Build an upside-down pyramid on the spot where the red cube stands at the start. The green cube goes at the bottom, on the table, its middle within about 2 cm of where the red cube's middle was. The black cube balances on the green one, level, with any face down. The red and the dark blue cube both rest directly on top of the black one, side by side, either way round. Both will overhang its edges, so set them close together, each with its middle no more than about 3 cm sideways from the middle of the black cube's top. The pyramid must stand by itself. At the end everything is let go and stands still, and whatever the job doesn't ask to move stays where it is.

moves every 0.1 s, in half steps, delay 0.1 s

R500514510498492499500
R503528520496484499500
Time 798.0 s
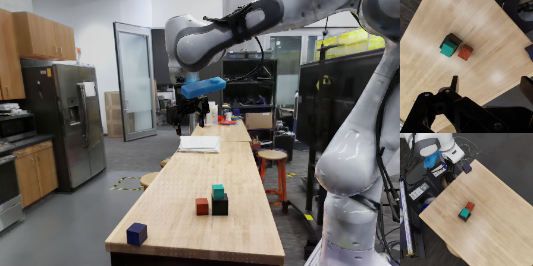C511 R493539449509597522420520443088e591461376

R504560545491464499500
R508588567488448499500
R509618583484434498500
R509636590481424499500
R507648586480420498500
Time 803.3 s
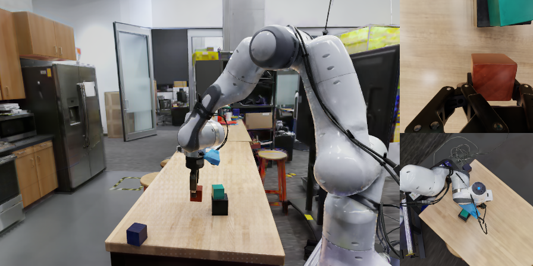C511 R492608493498600501484500401051e556476421

R446464572498586496490
R442498574496584495490
R450542565497568493490
R456572557497552493490
R471574541497534493490
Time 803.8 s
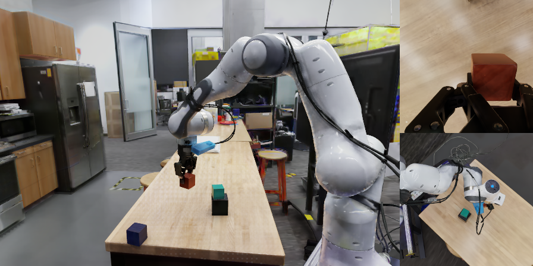C511 R483606504497600500442499418051e551481424

R480564528499522494490
R489536519501514496490
R492512514502510497490
R496496509502508497490
R498488506502508497490
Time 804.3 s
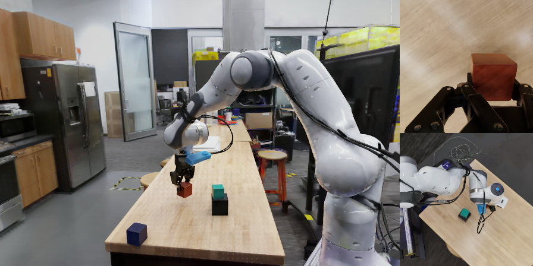C511 R480615507498600499437498422051e546488429

R501490506502506497490
R503492502501506496490
R503494500501504496490
R502496497
R502496497
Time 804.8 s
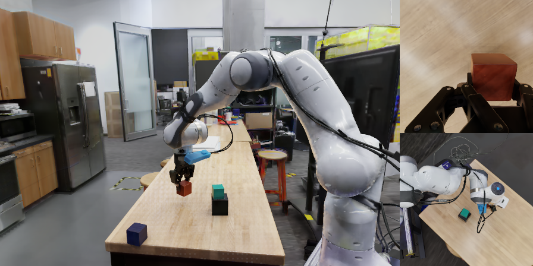C511 R480614508499600500435499424051e545488429

R504498498
R504498501
R504500501
hold
hold
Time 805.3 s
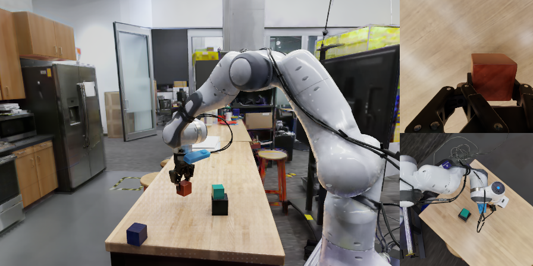C511 R480614508500600499435500424051e545489429

hold
R502516501
R502534501
R500548500
R499558502
R496554505
R493544507
